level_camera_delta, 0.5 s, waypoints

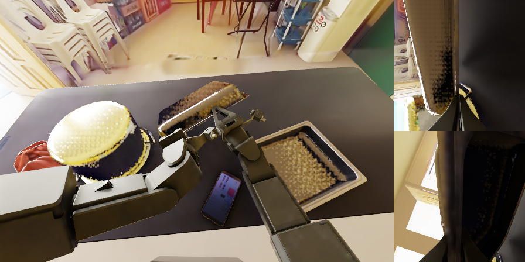R 48 368 319, -51 -14 85, 15 96 25, 11. L -70 402 240, -20 56 80, 43 79 -44, 2. Camera 564, -2 84 55, 100 3 0

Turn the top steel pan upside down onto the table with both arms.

R506528515487505518489 L492494520489503518498
